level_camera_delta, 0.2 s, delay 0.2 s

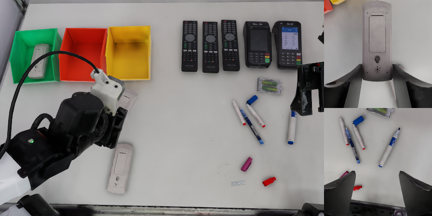R 316 529 252, -9 86 51, 99 2 14, 74. L -154 602 238, 26 70 67, 90 8 -43, 49. Camera 703, -3 91 42, 100 4 0

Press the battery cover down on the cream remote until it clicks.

R507499498507489499501 L440446594511476486482
